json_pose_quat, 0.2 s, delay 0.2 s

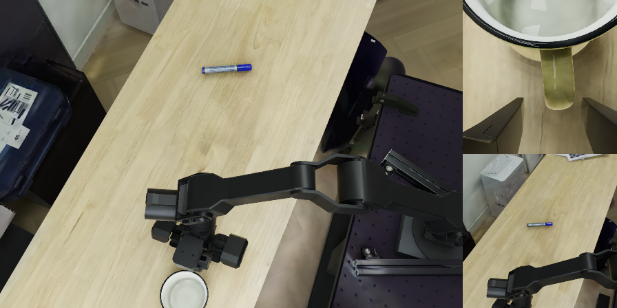R 451 203 59, -3 40 -92, 100 -2 -5, 36. Camera 335 333 1057, 12 -35 -93, -95 -32 0
{"arm": {"position": [0.451, 0.203, 0.059], "rotation": [0.158, -0.704, -0.681, -0.129], "gripper": 0.036}}

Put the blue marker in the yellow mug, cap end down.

{"arm": {"position": [0.459, 0.123, 0.097], "rotation": [0.142, -0.760, -0.617, -0.150]}}
